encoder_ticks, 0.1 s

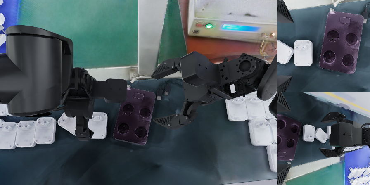R joints -41 -59 37 -139 -48 59 44, 339 -32 200, 0 70 -71, 100 0 0, 108. L joints 66 140 65 -129 69 70 -26, 327 135 107, 0 0 -100, -100 8 0, 108. Camera 168 3 757, 32 -1 -95, -3 -100 0
1585,1380,2464,467,1503,2715,2548,108,2796,3636,2791,579,2831,2844,1757,108

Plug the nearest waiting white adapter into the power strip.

1585,1380,2464,467,1503,2715,2548,108,2796,3636,2791,579,2831,2844,1757,104
